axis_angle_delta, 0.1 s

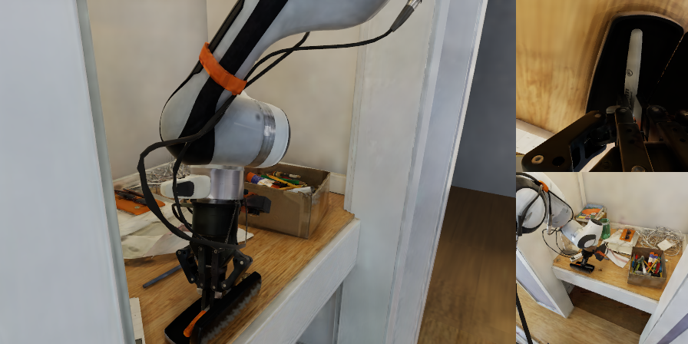R 553 110 27, -18 30 -94, -95 -30 9, 11. Camera 202 413 413, 60 -72 -33, -77 -64 0

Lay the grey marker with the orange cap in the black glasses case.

position: 0.9 -0.5 -0.3; rotation: 0.72 -0.65 0.25 0.5; gripper: 0.0
